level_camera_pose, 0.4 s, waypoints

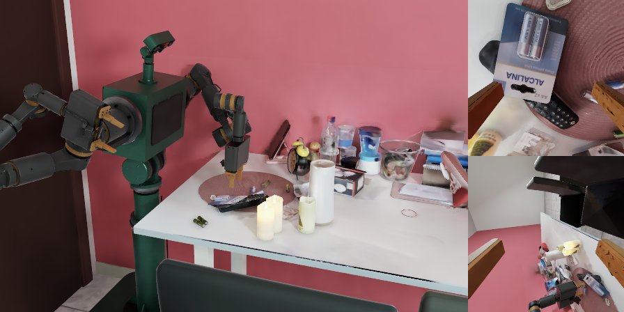R -321 446 1370, 87 37 -34, -34 93 13, 72. L 5 721 1729, -6 100 1, 34 1 94, 72. Camera 814, 0 34 94, 100 0 0
R420611593587537466466593513072 L501680682494600501534501594072

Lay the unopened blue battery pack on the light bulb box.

L490686681485598510555500583072
